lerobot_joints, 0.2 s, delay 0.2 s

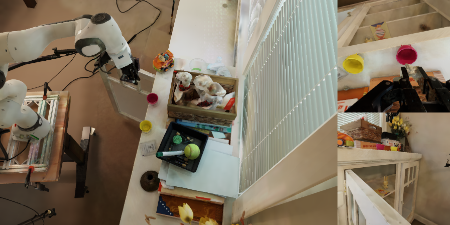R joints -10 3 16 -89 -12 107 34, 645 18 178, 26 -13 -96, 43 90 0, 20. Camera 759 -647 1150, 2 45 -89, 100 -4 1
{"j1.pos": -9.8, "j2.pos": 2.9, "j3.pos": 16.0, "j4.pos": -89.2, "j5.pos": -11.7, "j6.pos": 107.1, "j7.pos": 34.0, "grip.pos": 23}

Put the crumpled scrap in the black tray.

{"j1.pos": -12.4, "j2.pos": 6.3, "j3.pos": 13.7, "j4.pos": -85.3, "j5.pos": -12.1, "j6.pos": 113.1, "j7.pos": 25.0, "grip.pos": 0}
